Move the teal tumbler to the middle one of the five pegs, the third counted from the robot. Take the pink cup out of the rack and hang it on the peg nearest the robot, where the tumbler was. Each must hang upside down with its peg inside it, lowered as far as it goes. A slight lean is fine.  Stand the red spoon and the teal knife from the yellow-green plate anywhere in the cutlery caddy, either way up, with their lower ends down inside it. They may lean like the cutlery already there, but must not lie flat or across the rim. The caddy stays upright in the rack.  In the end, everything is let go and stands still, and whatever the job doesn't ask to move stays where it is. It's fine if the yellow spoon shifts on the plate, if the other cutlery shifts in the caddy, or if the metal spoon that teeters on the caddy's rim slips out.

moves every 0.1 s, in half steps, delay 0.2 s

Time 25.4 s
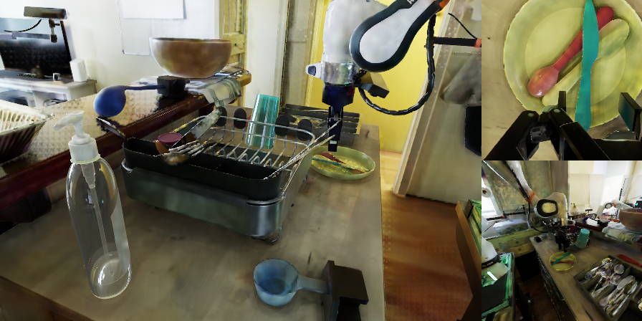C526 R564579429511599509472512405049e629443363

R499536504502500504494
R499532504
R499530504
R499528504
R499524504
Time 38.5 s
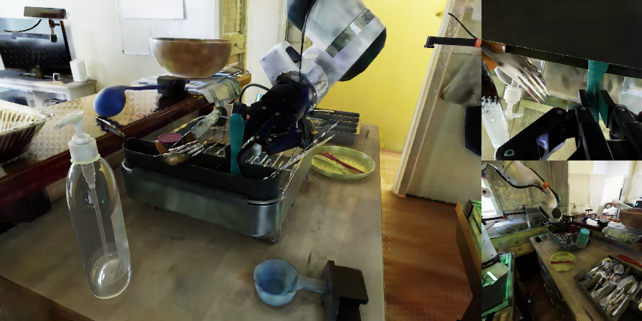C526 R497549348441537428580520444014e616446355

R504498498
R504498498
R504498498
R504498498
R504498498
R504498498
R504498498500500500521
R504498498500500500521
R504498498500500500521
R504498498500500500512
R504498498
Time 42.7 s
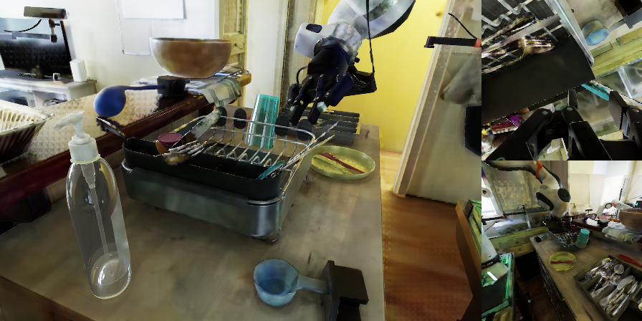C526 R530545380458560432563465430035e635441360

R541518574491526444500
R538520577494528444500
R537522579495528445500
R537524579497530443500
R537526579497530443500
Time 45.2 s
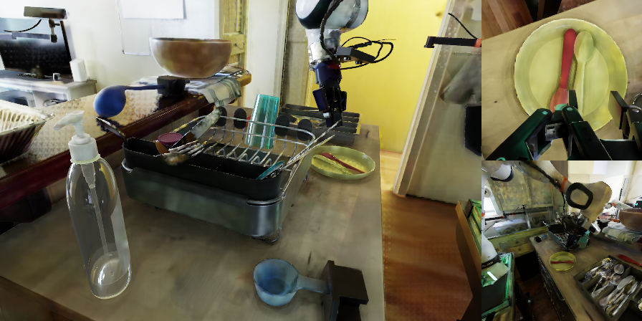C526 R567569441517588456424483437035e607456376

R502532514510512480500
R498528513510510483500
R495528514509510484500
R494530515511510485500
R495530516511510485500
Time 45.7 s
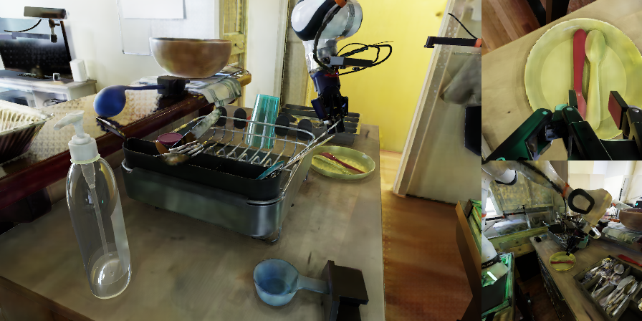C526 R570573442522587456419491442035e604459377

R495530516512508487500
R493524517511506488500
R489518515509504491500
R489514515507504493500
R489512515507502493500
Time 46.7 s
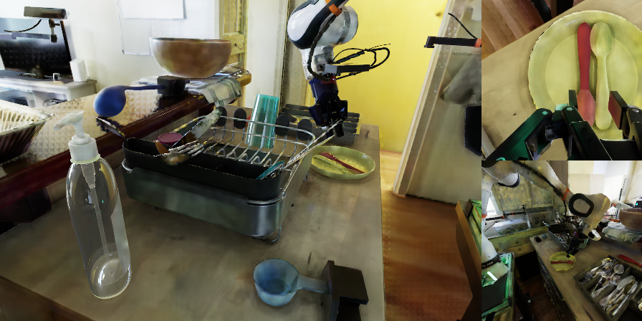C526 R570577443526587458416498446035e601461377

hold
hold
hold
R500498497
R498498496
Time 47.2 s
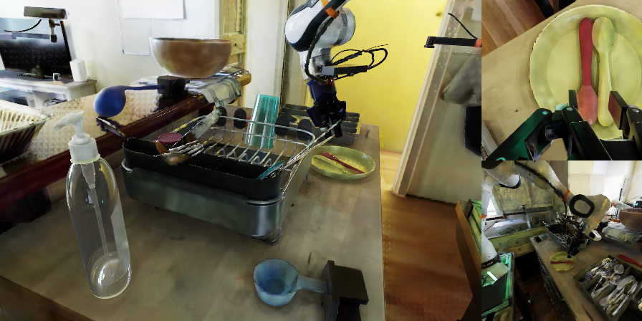C526 R569578444527587459416501446035e600462377

R498498496
R498498496
R498498496
R498498496
R503510490497500500488
R506524485497500500488
R510544475496500499490
R515556472
R514562473
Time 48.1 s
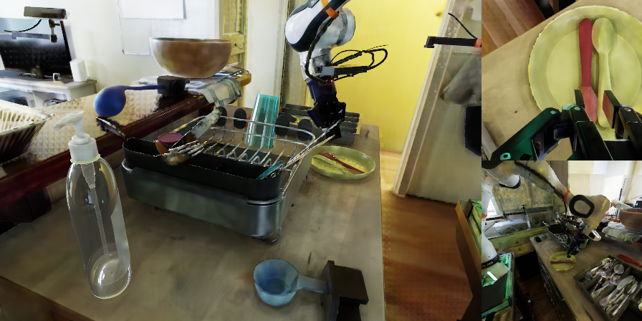C526 R569578444527587459416501446023e600462377

R511550481
R509542484
R508536486
R505532486
R505532486
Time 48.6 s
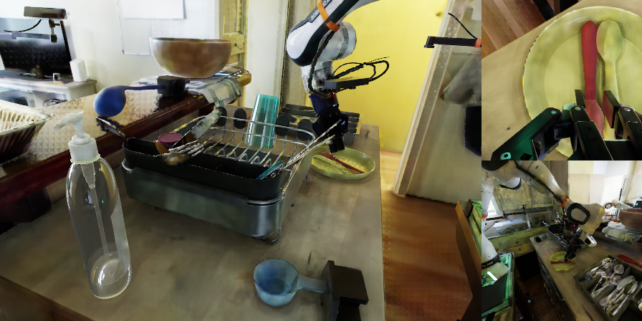C526 R572586440529586458416502446023e599463377

R505530486
R503526490
R503526490
R503526490
R503524492
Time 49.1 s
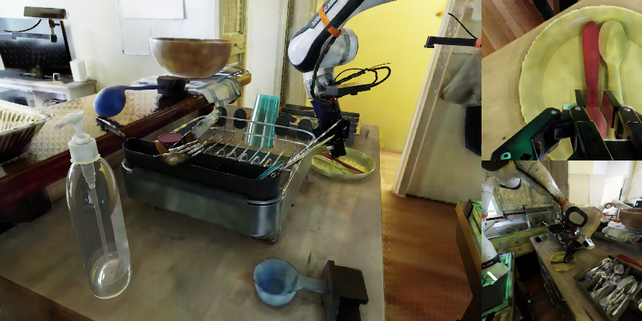C526 R573589438529586458416502446023e598463377

R503524492
R502520494
R501518496
R500514497
R500514497
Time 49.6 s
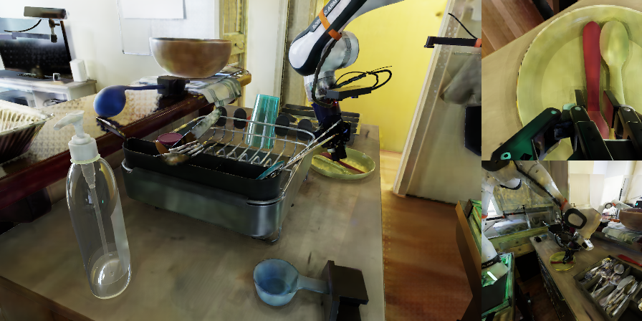C526 R573591437529586458416502446023e598463377

R500514497
R500514497
R501512498
R501508498
R500504500
hold
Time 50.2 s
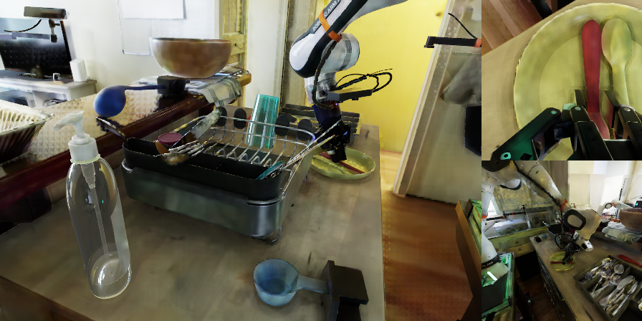C526 R573592437527586458416501446023e598463377

hold
hold
R500500500500498500479
R500500500500498500479
R500500500498500499481
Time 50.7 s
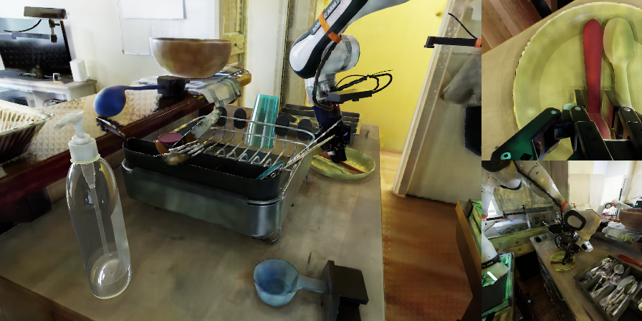C526 R574593437527586458416500446023e598463377

R498500499498500499486
R498500499498500499486
R498500499498500499486
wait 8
R498482499
R498464499
R498430499
R501398498
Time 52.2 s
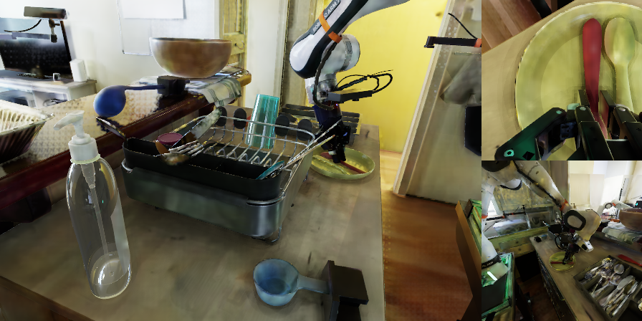C526 R573593437527587458416500446015e598463377

R505370496
R511356498
R515386496502502494490
R516422495502504494490
R519458491501504491490
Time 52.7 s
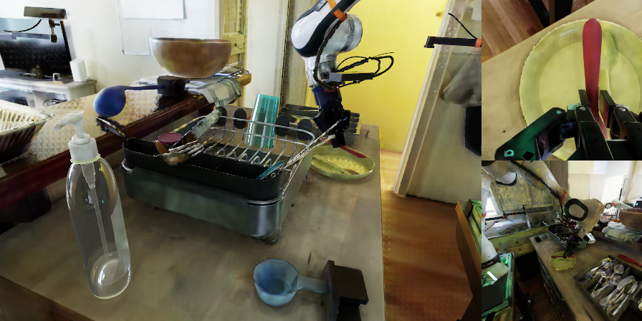C526 R571579438525587457417497445015e603459376

R520478490501502488490
R521486491501502488490
R521486491501502488490
R516486492501502491490
R509488494
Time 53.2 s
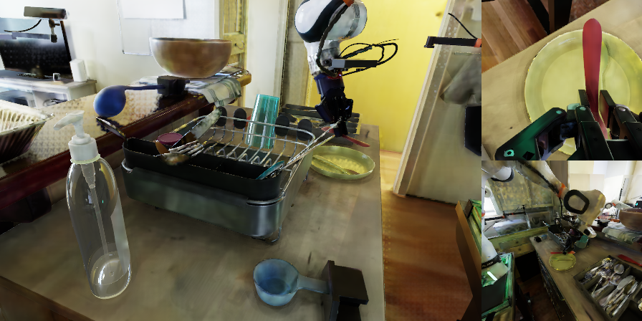C526 R572573437526587458417498445015e607456374

R505490496
R502492497
R501496498
hold
hold
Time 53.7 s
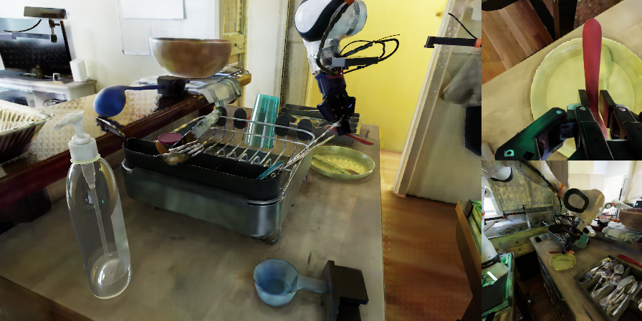C526 R573572437528586458416501446015e607455374

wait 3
R489490492497494508490
R481480482494490515490
R467460464490480527490
R455444450485472538490
R447434437483468547490
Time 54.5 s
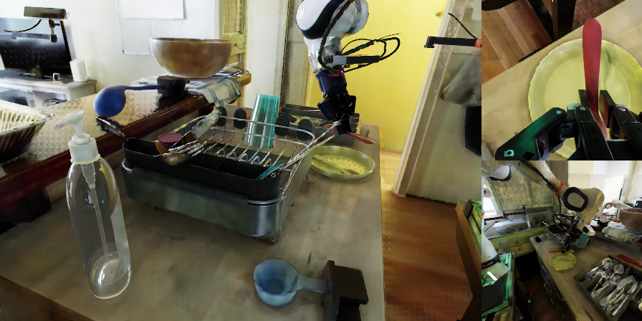C526 R573570436527587458417499444015e608454373

R442428431483466552490
R443428429483466552490
R443430429484466553490
R443432429486466554490
R442434431486466554490
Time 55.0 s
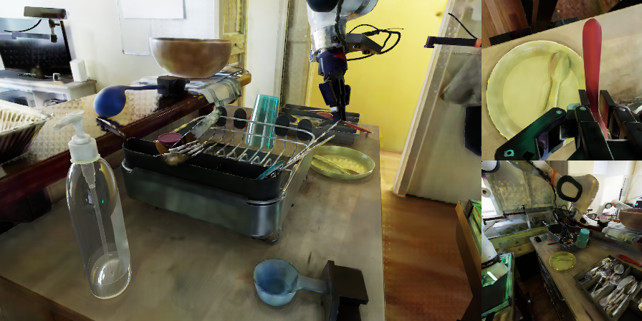C526 R564559426515588455433476430015e618448369

R442438431489466553490
R438440433490466555490
R438444433493466554490
R435446436495466555490
R434450438498468558490
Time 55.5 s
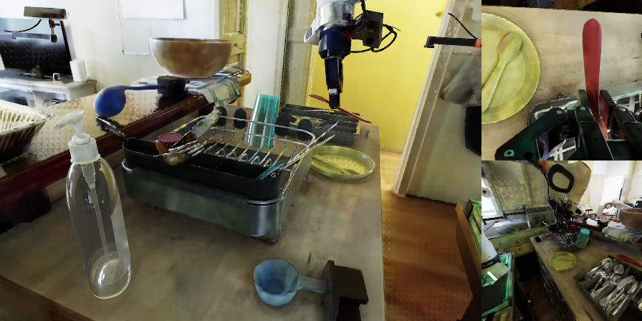C526 R555546414500587450459455421015e629443364

R431454438499468559490
R431458438501470557490
R431458438502470558490
R428460438505470558490
R427462440505470558490
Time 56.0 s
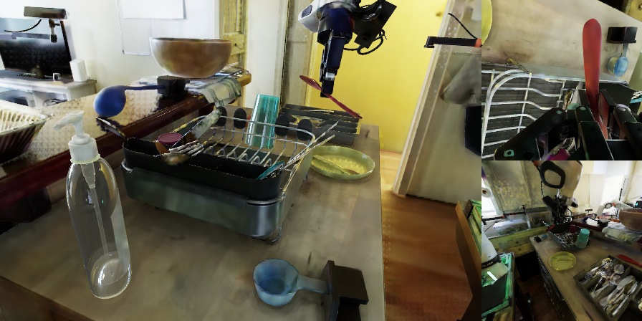C526 R544537401485583446491445417015e637441360

R428466438508472557490
R427468440508474557490
R427470440509474559490
R427472440509474559490
R426474439511476560490
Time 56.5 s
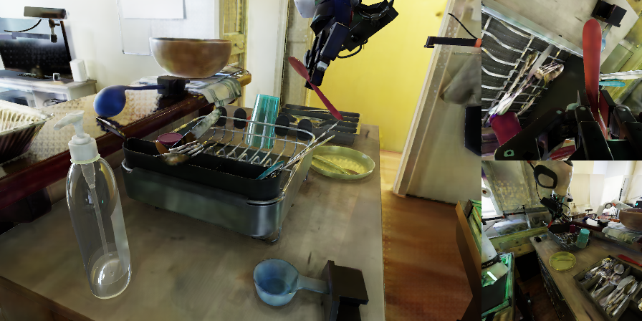C526 R533530388471577444524449417015e644440357

R426476439512476558490
R427480440513478557490
R429482444515480555490
R433486449514482552490
R437488454516484549490
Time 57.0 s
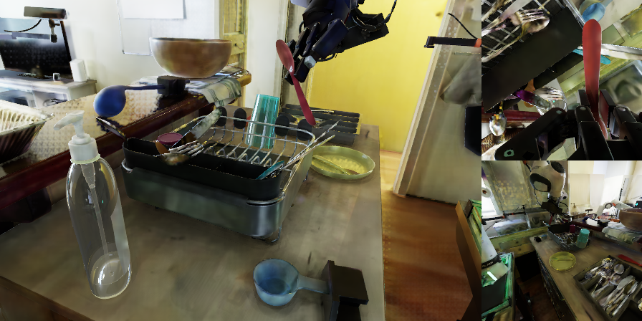C526 R521525374457569441552466422015e647440355

R441492462514488545490
R445492467514490542490
R450494474513492537490
R452496478514494535490
R454498482514494532490
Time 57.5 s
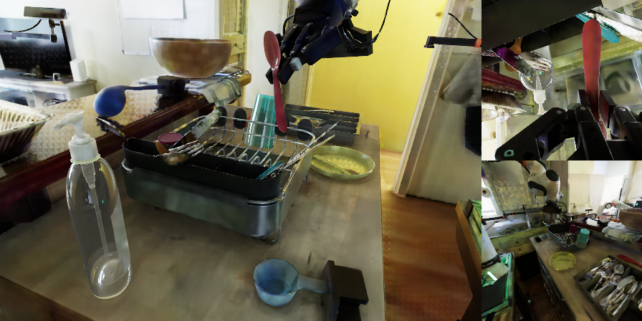C526 R512523363448561440567485427015e647439355

R454502482512494531490
R455508484512496528490
R453516486512496528490
R453530490511498525490
R452542495512498524490
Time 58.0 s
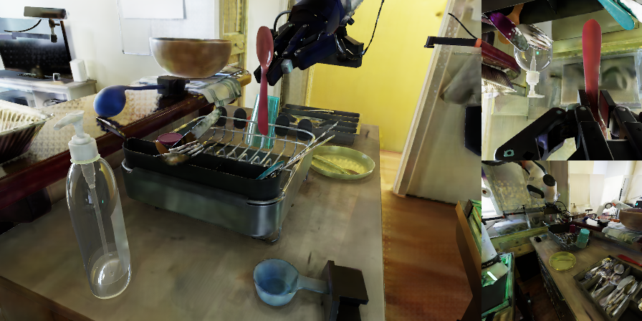C526 R507522356442555440572500431015e646439354

R454552502512500518490
R458558507509502514490
R461568514507502510490
R464574519507504507490
R465586521507504507490
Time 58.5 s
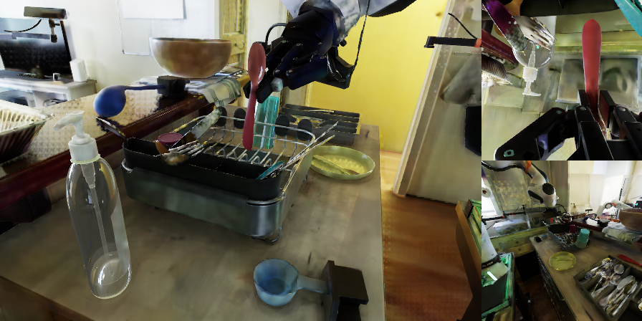C526 R504528352439551439574509433015e641440354

R465586521507504507490
R468582521505504506490
R469572522505504506490
R470560521505502506490
R470546521505502506490
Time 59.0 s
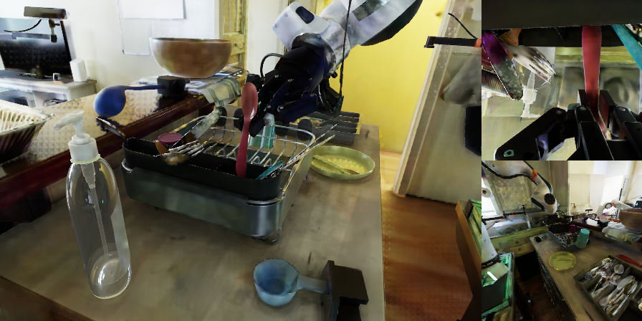C526 R502541352438551440573511433015e632441354

R469538519505502506490
R472536519504502505490
R473538517504502505490
R473538517
R476540517
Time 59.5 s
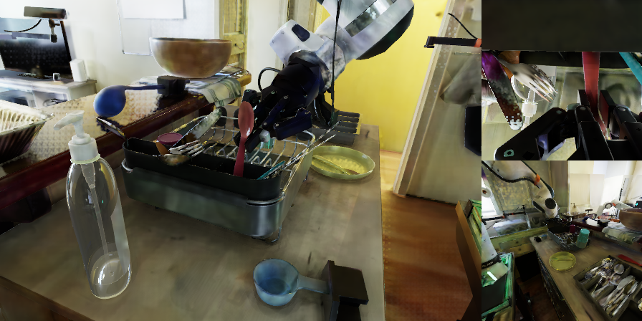C526 R501546353438551441573512433015e627442354

R477540515
R479536515
R481532513
R481526516
R481526516
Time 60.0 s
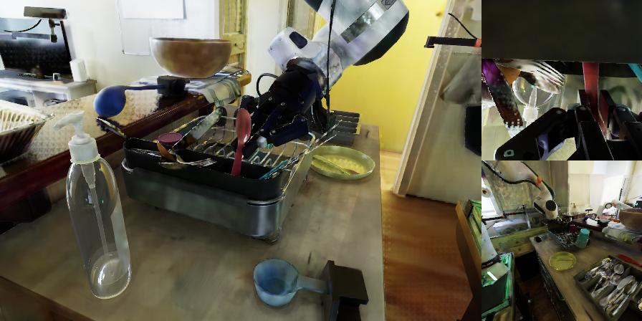C526 R500549353437551441573512432015e625443353

R484522515
R488516513
R491506509
R496500502
R500494500
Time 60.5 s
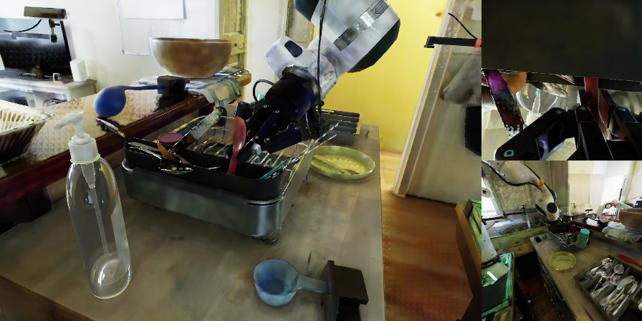C526 R498553355436551442572514432015e621444354

R501492498
R501490498
R501490498
R501490498
R501490498
R501490498
R501492498
R503492500
R503494500
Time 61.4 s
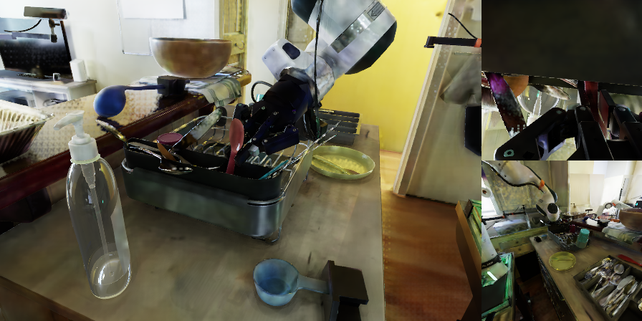C526 R497553355436551442573514433015e620444354

R503498500
R503500500
R506502499
R506502499
R506502499
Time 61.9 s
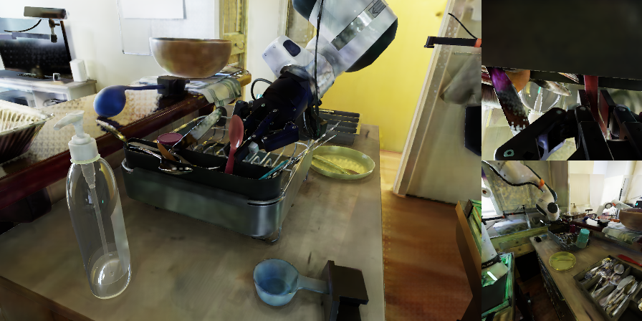C526 R497552355436550442572515433015e621444354

R503502500
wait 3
R500500500498500499527
R500500500498500499527
R500500500498500499526
R500500500500500500517
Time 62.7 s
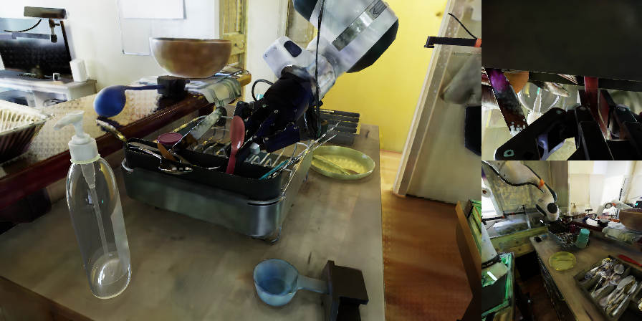C526 R497552355436550442572514433015e621444354

R500500500500500500509
hold
hold
hold
hold
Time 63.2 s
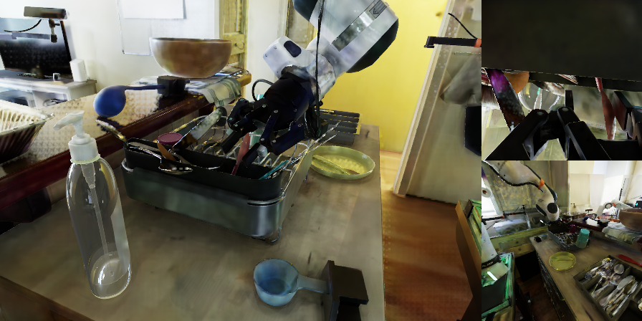C526 R497552355436550442572514432042e622444354

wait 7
R516484509
R530466519
R555436540500500497500
R576408555
R567386568501506486500
R553374570500512476500
R525380565501516464500
R503392561503520458500
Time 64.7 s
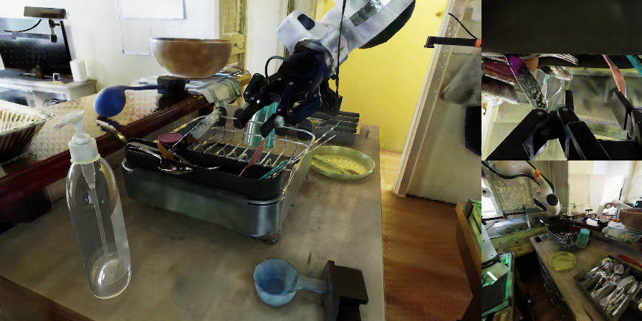C526 R504543363437553443572512432042e631441355

R478414561506524455500
R464432560507526453500
R455452556508526451500
R449466557508526451500
R439484557508528451500
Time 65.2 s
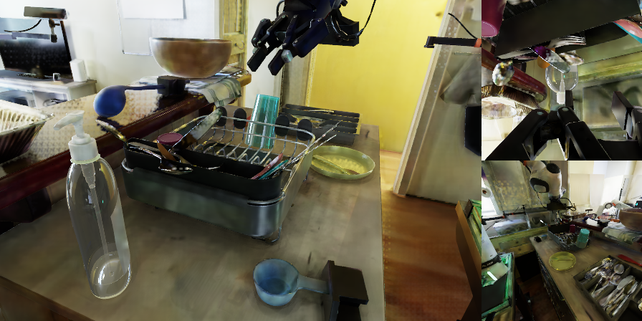C526 R508520375446569452563495422042e644440354

R429498557510530453500
R421516554511532454500
R415528550514532453500
R410542546516532455500
R405552543514532456500
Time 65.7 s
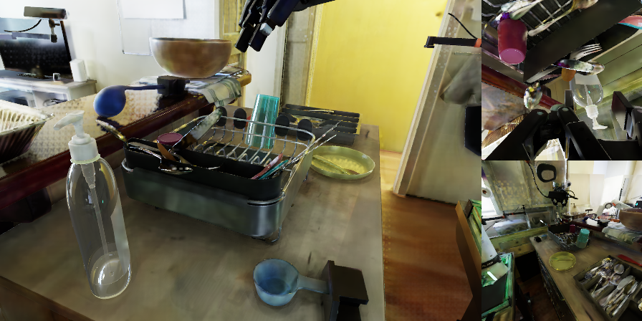C526 R501515383459584465544485411042e635441355

R401564537516534457500
R398574532516534460500
R414564524515524469500
R414568517515522472500
R415570515517522473500
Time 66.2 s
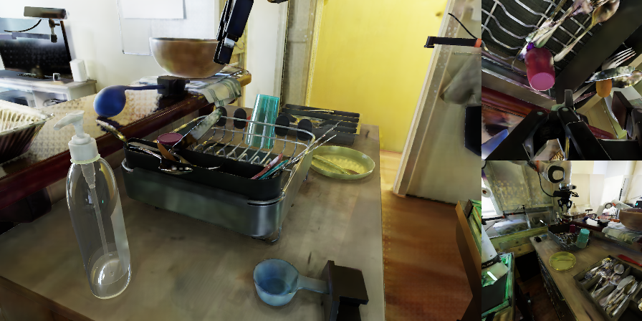C526 R490523389475594479520483403042e617446356

R420566511518522476500
R416574511518522476500
R417576509519522477500
R420574511519522477500
R434560509516516482500
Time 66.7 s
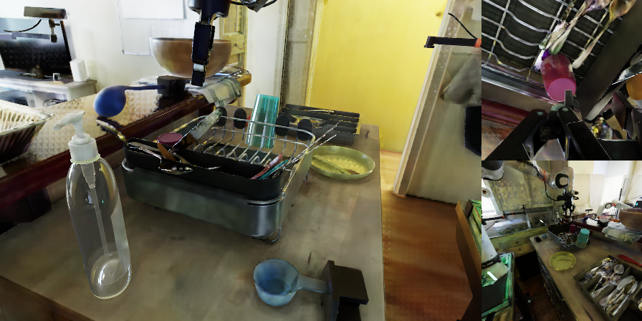C526 R479533391486598488503489401042e601455357

R440552508516514485500
R448546507515512486500
R452542505515510486500
R454540502514508488500
R458538500513506489500
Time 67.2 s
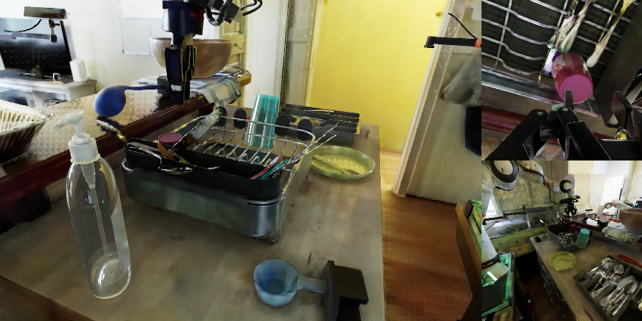C526 R472541393494600495492494400042e590464357

R463536500513504492500
R467534498513504492500
R470534498511504491500
R471532496511504491500
R474530496510502493500
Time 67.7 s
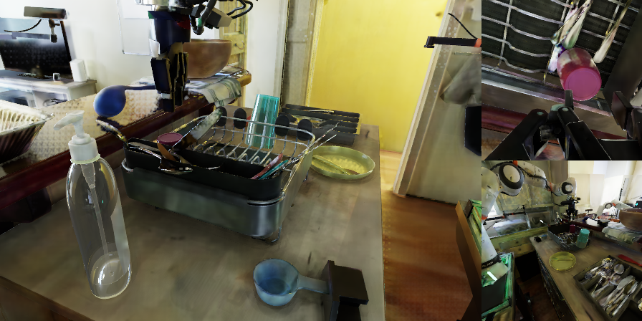C526 R467545394498600499486499401042e583472358

R477528494509500494500
R480524493509498494500
R486522492508498496500
R487520493508498496500
R489520492506498495500
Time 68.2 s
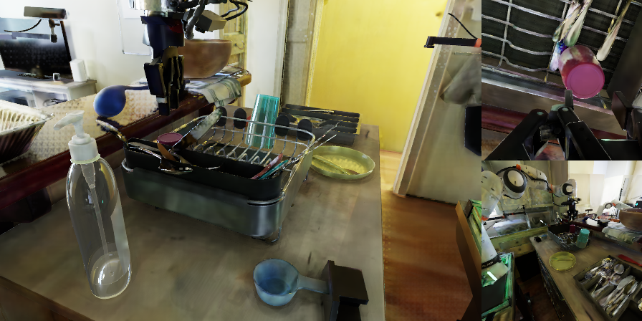C526 R465546394500600501484501401042e580476358

R489518492505498496500
R490514493
R494508498
hold
R502496504
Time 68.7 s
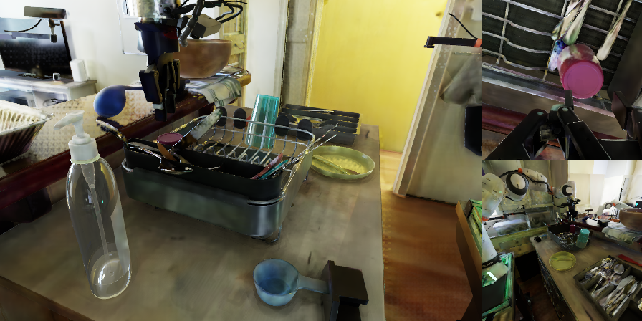C526 R463549393502600503485504401042e578479357

R503494502
R504496501
R504498498
R504498498
R504498498
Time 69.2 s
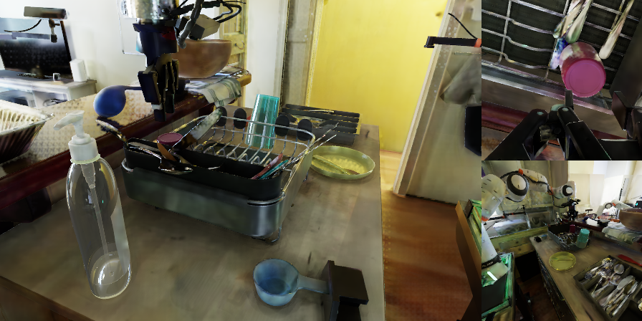C526 R463549394502600504485505401042e578480357

R504498498
R504498498
R504498495
R504498495
R504498495
R504500495
R504500495
R504502498
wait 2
